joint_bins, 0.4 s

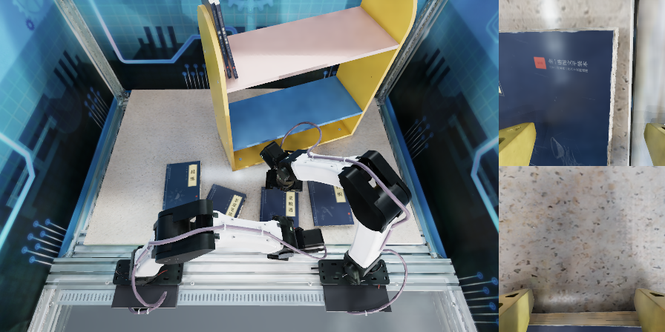R joints 38 105 59 -33 11 42, 292 -115 14, 26 -4 -96, -9 -100 2, 69. L joints -83 121 81 -43 -22 14, 111 -90 12, 38 -4 -92, -92 11 -39, 75. Camera -114 0 849, 50 0 -86, 0 -100 -1

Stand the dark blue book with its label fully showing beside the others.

132 125 126 116 119 137 189 128 128 128 128 128 128 208
